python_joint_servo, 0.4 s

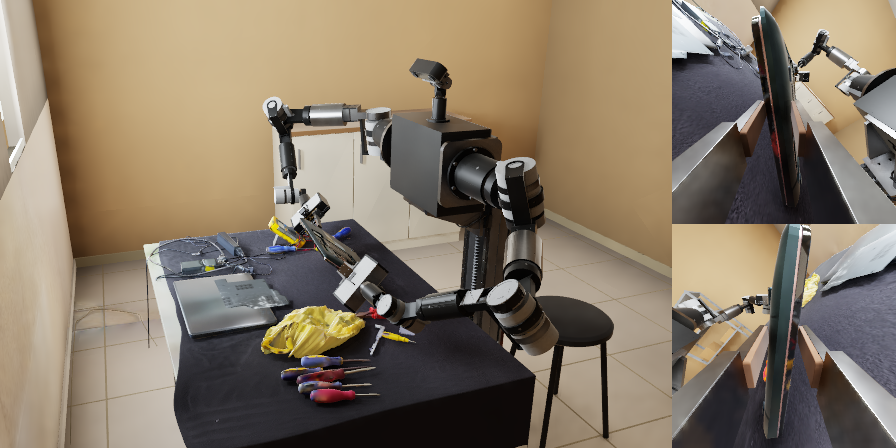R joints -6 53 -43 -106 66 -37 46, 344 -170 113, 16 98 -9, 69 -17 -70, 26. L joints 18 37 23 -114 -21 -30 -81, 373 173 114, 0 -100 -9, -71 -6 70, 23. Camera 947 1677 837, -32 -88 -34, -94 34 0
right.servo_j([-0.101, 0.932, -0.751, -1.857, 1.159, -0.648, 0.802])
right.gripper.move(0.026)
left.servo_j([0.320, 0.654, 0.407, -1.982, -0.360, -0.521, -1.405])
left.gripper.move(0.023)

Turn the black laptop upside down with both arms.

right.servo_j([-0.156, 0.836, -0.603, -2.013, 1.668, -0.319, 0.404])
right.gripper.move(0.029)
left.servo_j([0.274, 0.634, 0.379, -2.139, -0.364, -0.140, -1.583])
left.gripper.move(0.026)
